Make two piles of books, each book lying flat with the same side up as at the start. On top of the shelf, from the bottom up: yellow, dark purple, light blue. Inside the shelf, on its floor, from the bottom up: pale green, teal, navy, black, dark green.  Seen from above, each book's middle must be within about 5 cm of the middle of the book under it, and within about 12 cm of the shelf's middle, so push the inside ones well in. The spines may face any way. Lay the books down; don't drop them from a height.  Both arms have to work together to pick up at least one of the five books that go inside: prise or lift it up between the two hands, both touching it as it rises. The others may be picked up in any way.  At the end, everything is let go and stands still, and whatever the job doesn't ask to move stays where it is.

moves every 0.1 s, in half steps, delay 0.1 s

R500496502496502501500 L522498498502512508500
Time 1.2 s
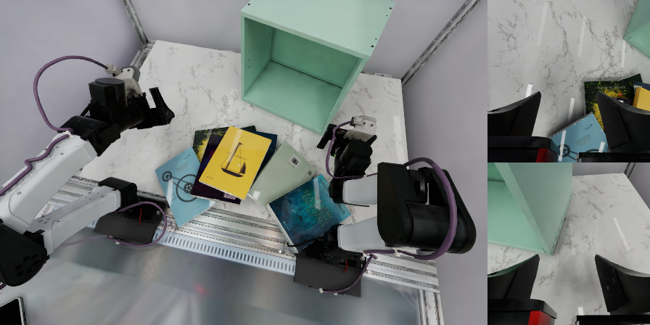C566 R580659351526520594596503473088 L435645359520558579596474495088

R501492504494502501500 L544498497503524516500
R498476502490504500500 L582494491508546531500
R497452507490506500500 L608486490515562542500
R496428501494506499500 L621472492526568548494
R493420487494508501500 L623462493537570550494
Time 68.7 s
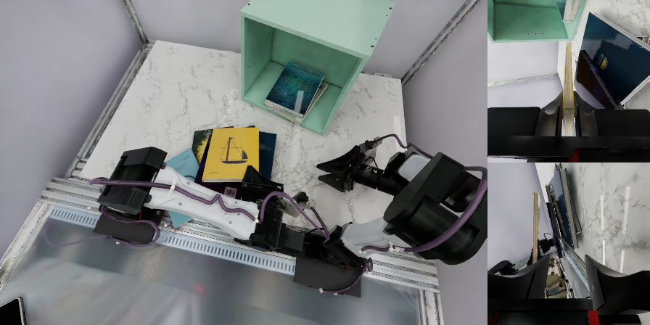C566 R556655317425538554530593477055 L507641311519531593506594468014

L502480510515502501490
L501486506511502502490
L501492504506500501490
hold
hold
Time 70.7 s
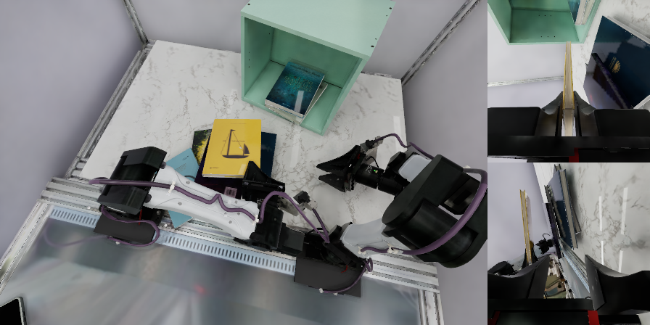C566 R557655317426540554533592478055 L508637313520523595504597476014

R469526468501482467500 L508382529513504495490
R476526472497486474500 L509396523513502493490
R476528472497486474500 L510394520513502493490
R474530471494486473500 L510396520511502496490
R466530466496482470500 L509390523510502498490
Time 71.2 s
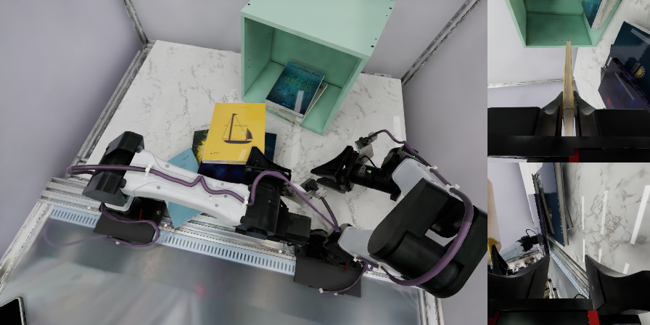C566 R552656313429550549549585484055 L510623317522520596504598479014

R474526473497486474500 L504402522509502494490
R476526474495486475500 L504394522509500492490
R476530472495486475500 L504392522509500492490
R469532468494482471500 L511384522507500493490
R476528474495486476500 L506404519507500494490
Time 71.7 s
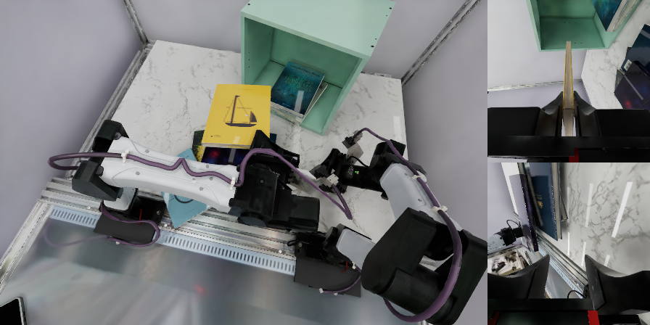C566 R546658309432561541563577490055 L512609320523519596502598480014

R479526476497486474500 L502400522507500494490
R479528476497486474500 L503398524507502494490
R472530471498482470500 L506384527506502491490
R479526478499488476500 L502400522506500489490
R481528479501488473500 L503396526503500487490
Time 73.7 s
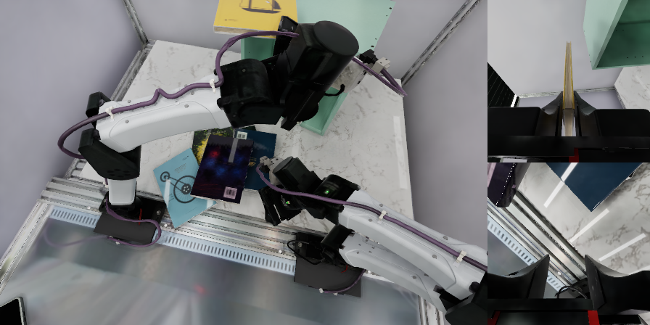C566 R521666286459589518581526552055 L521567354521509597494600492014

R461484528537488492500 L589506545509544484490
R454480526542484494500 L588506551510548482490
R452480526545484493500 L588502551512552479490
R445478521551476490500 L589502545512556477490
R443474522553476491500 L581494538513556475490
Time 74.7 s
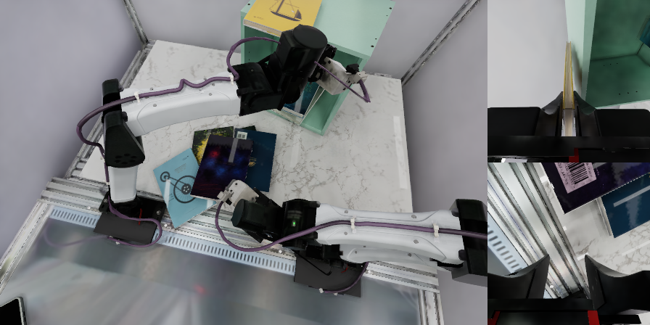C566 R508665282466586539557485581055 L535585373546513588487599492014

R450462527562478493500 L541470490514532469490
R452460524562478493500 L537484490512530471490
R452458524562478493500 L537494492511530475490
R451456522562478495500 L537500492510528480490
R453454522564480495500 L539506492509528484490
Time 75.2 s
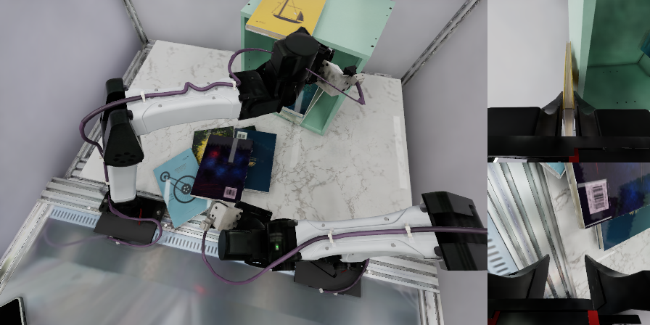C566 R502663282466576555538458582055 L536588375550507587494600495014

R453456520564480495500 L539508490507528486490
R455456517564482495500 L539510490508528488490
R457456517564482495500 L539508490506528491490
R457456517566484495500 L539508490505528493490
R460458516564486495500 L539506490505528495528
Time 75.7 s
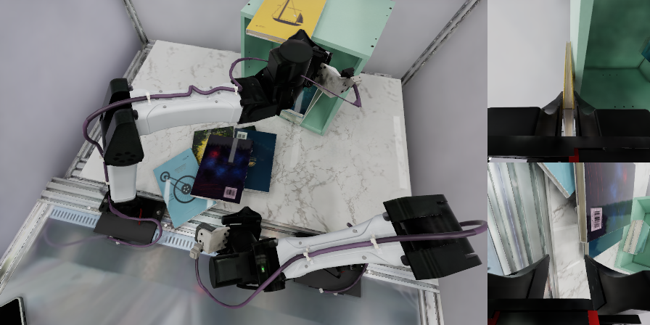C566 R497662282463562569518432571055 L536590375550503586498600497014

R465462517562490493500 L538506488505526495528
R471464518558494494500 L531506471505526495525
R477468519554496495500 L519498455504526491500
R483468516547498501500 L509494435504526489500
R488468513538500505500 L501474426505524483500
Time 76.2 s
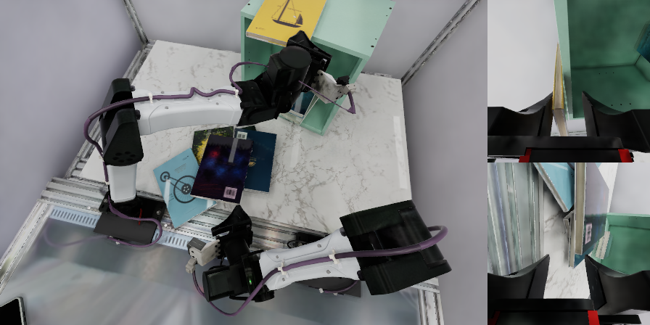C566 R493662284462547580503414551055 L536594375551506586493600497041

R496470511530502506500 L504474422505524483500
R502474510526502505500 L513474434504524481500
R506480507521504504500 L513474444504522479500
R507482507519504504500 L513474452504522479500
R509484506517504505500 L513474452504522479500
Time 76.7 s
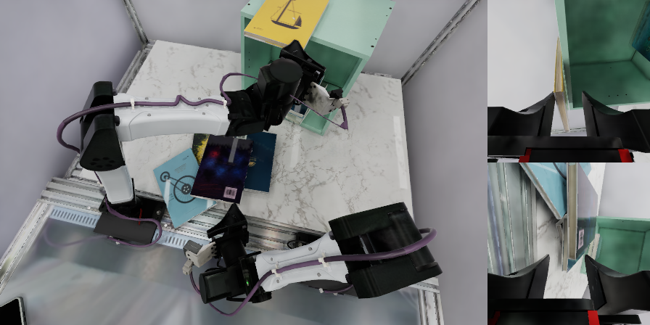C566 R490661285461540583502410544055 L532594367552507585491600498041

R509482504517504505500 L517474452504522479500
R509484504515502505500 L519474453504522479500
R509488504513502503500 L519474455501522477500
R507492505509502502500 L517474456501522477500
R503494504 L518474460501524477500
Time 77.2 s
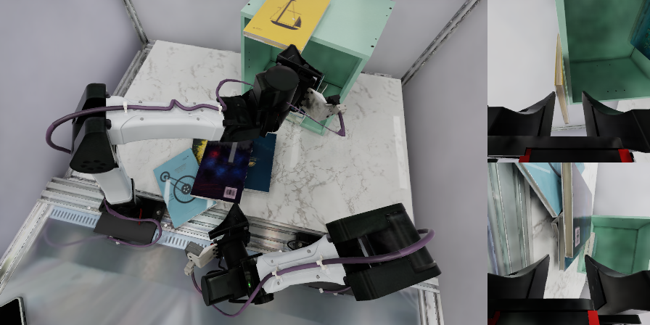C566 R491659285461534586503408538055 L530594363551507586490600498041

R498496502 L521474465501524477500
L523474471501524477500
L525472474503522477500
L525472474503522477500
L525470474503522477500
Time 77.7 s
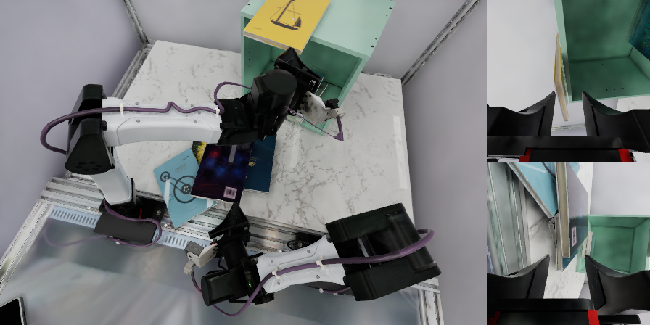C566 R491658286461532587505407536055 L529595361552507585490599498041

L525470474501522477500
L524468479501520477500
L522470485502516479500
L517480492501512485500
L513490495502508491500
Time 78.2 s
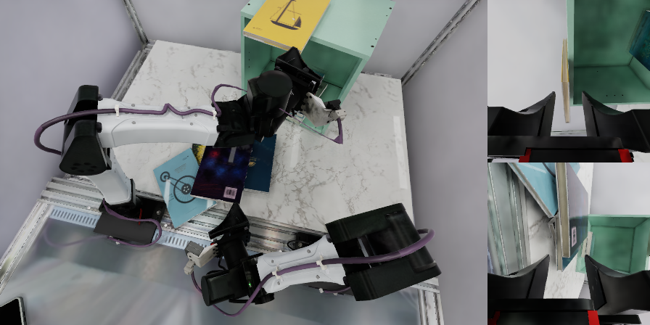C566 R491658286461532587505407536055 L531591359557503582497600499041

L508498498
L504502501
L500504502
L500506502
L498506502
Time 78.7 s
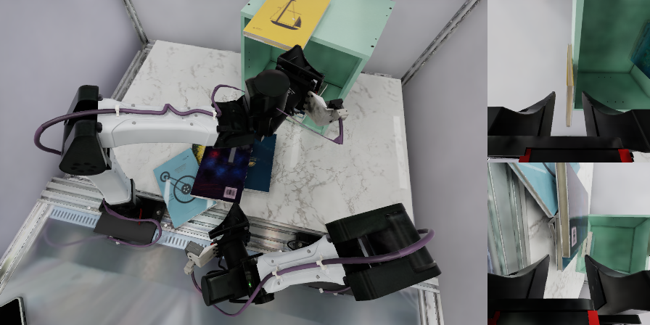C566 R491658286461532586505407536055 L532590358560500580502600499041

L498506502
L498506502
L498506502
L498506502
L498506502
L500506502
L475506515499498504488
L448506527501500504488
L424504536500500502479
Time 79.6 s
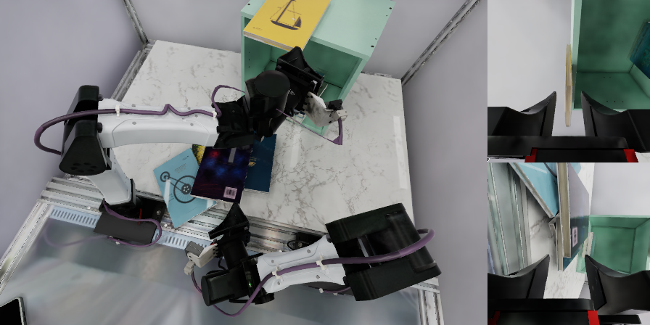C566 R491659286461533586504407537055 L532592358560501580500600499034

L408484548502500498486
L407466546502502491481
L414466540504504491489
L442478536503506493486
L466486535503506495494
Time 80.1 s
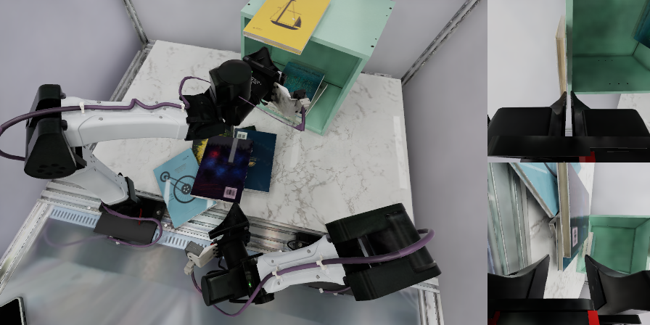C566 R491659286461533586504407537055 L514593367558503582498600498003

L499488533503506495500
L517492531502506498500
L527490531502506498500
L534490538
L537486541
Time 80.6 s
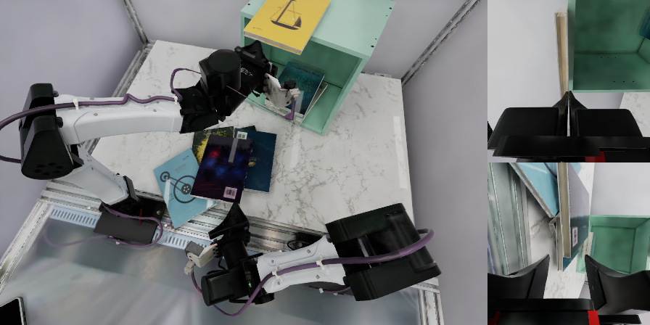C566 R491659286461533586504407537055 L512592372559502581499600498000

L535486542
L535486542
L535488540
L527488531
L520488520
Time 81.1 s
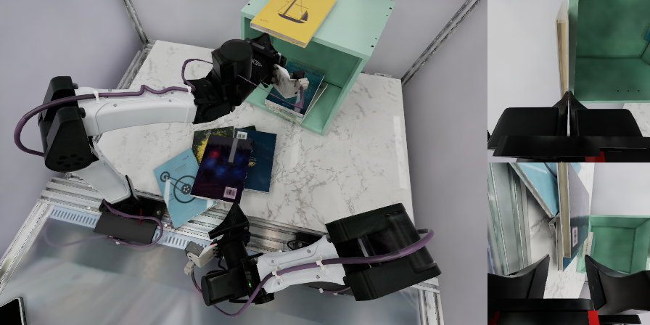C566 R491659286461533586504407537055 L517592379559502581499600499000

L499490494
L485490475
L485490475
L486486480
L493474487503502495500
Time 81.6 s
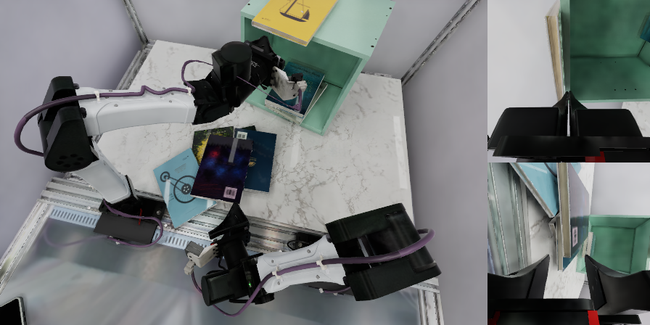C566 R491659286461533586504407537055 L516594378559503581498600498000

L496480493
L497484495
L497484495
L497486495
L499488494
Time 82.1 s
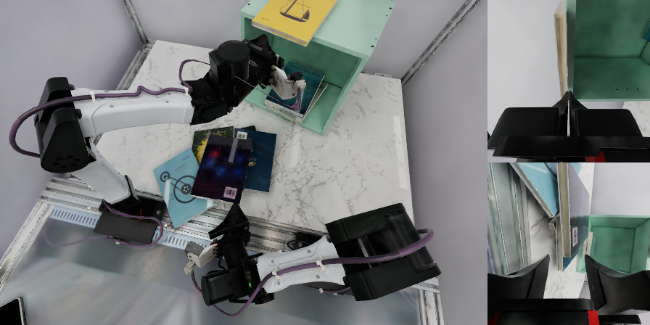C566 R491659286461533586504407537055 L515592377559502580499600498000

L499492496
hold
hold
hold
R495502515502500498500 L488500500500496500500
R488504533503498495500 L475498499500494500500
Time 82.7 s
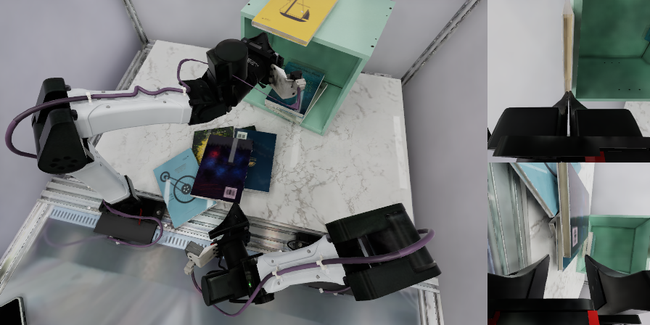C566 R491659286461533586504407537055 L515591377560501580500600499000

R481506545503496495500 L427498513500484500500
R471506547 L385498526500476500500
R461504539500494502500 L353498538500468500500
R458506533499494504500 L333498553500462498500
R460514533498494502500 L353504551500464500500
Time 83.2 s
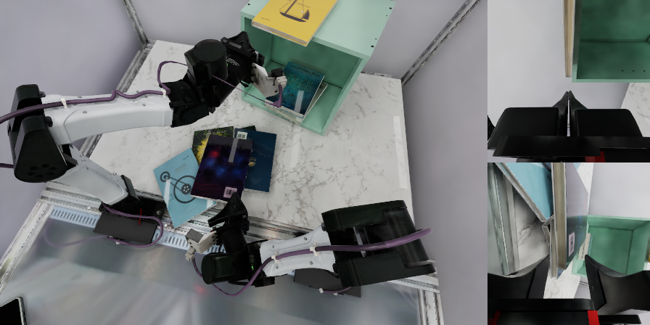C566 R491660294463532587500406535055 L500590378553500585500600499000

R464516536498494502500 L376514542498468502500
R464516536499494504500 L415520532496478503500
R464514536499494506500 L440522525497484505500
R467512527499494506500 L465518517496490503500
R471508520499494506500 L480516512496492503500
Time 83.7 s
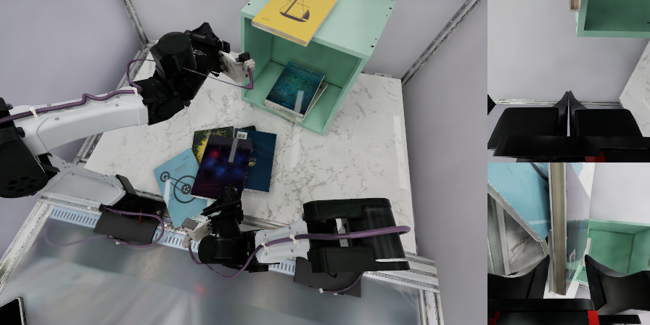C566 R487663301464533587499406535055 L479589384539499592501600500000

R475504509499494506500 L490514510496494503500
R480502504499494506500 L492514510496496503500
R484502501499496506460 L492514510496496503500
R488504500497496505460 L492514510496496503500
R488506502497498505460 L493514507
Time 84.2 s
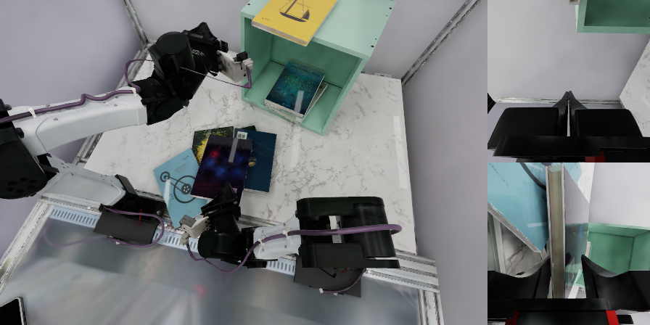C566 R485662303462531587499406534037 L478589384538499593501600500000

R488510500495496505472 L495512507
R488510500495496507472 L499512504
R487510498495496505472 L501510504
R489500496505496503490 L500508502
R491490494516494499490 L502508502
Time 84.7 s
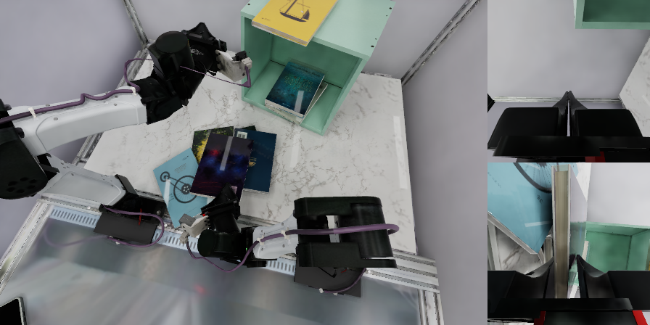C566 R485662304463530588500405532029 L477590385536500593500600500000

R491482494530494496490 L502506502
R493470493540494494490 L502504502
R490442492533496499490 L502504502
R492420491521498502476 L502504502
R494402491511498506478
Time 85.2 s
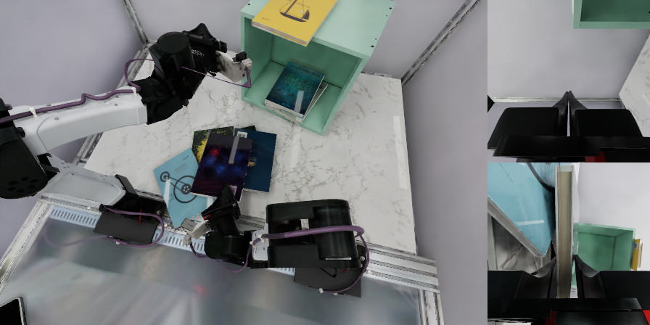C566 R485662305462519591493402518022 L477591385536501593500600499000

R494394491506500509481
R496418491505500505483
R502440491506504501483
R503454493507506503483
R503456493507508505490
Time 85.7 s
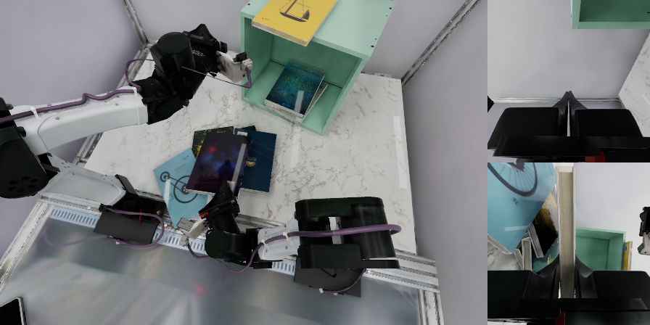C566 R484653304458519589493402518018 L477591385536501593500600499000

R501450494508508509490
R501448494508508511490
R501448496509510513490
R504454501508512511490
R507468505507512507490
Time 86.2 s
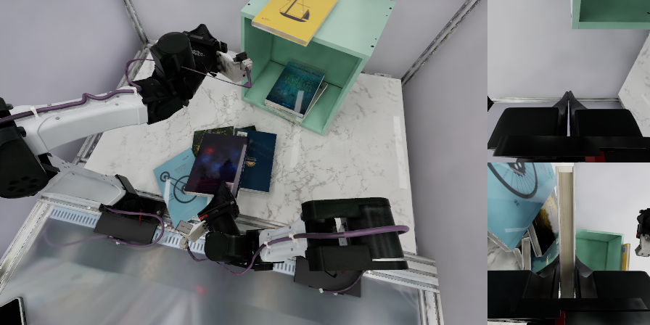C566 R483651303456519588494402518018 L477591385536501593500600499000

R511482506506510501490
R511494504504506499490
R505498503
hold
hold
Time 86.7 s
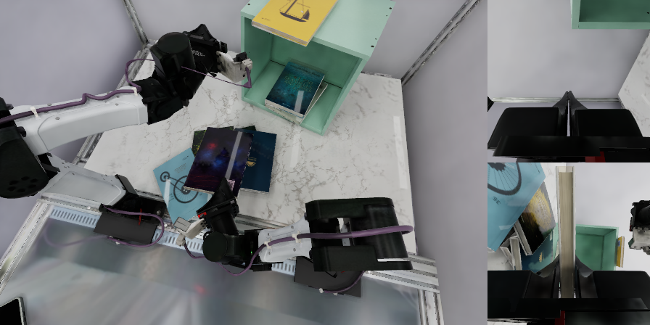C566 R484647303461515591496401514018 L477591385536501593500600499000

R498504500
R500506500
R500506500
R500506500
R500506500
R500506500
R500506500
R518490500500500502490
R538474498501502504490
R571442498504506511490
R595416497506510517490
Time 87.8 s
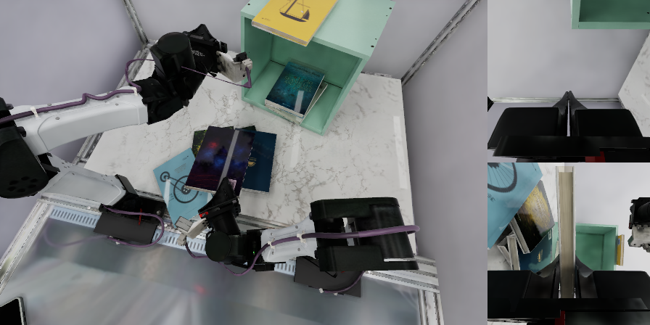C566 R486645303460514591499401514018 L477591385536501593500600499000

R609402494508516519490
R615402493509520516490
R615410493508520511490
R614422491507520505490
R608426490505518497490
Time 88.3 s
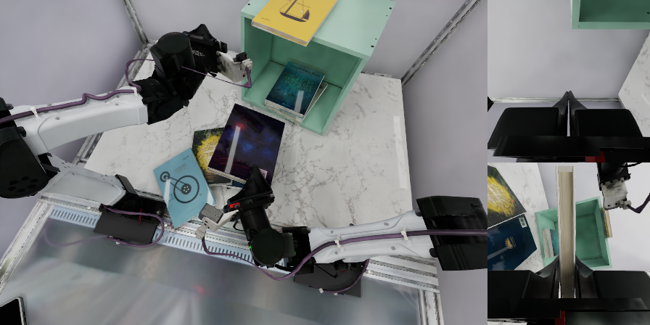C566 R506622303467501594526404510018 L477591385536501593500600499000

R600428490505514493490
R580432492503510483490
R558432494503504477490
R534416497506500470490
R518402498508494468490
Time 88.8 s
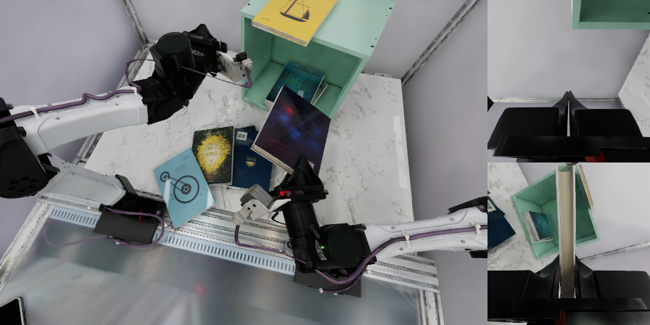C566 R528605302481499598542409507018 L477591385536501593500600499000

R497386505511490463490
R482374510511488463490
R457364521512488461490
R435366532514488456490
R406380548513486454490
